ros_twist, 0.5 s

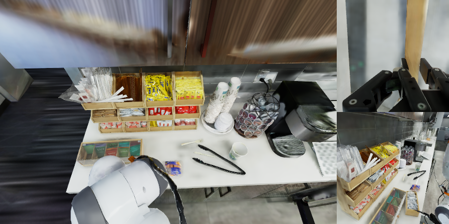R 279 318 -96, 41 10 -91, -90 -14 -42, 24. Camera 160 -2 943, 61 0 -79, 1 -100 1

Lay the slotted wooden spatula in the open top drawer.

twist: {linear: {x: 0.001, y: 0.000, z: -0.001}, angular: {x: 0.00, y: 0.00, z: -0.01}}
gripper: {position: 0.000}
